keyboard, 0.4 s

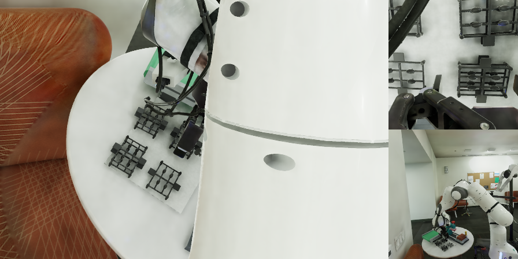R 278 678 617, 2 100 -1, 32 1 95, 88. Camera 702, 30 69 66, 92 -40 0

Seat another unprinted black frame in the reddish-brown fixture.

> x1
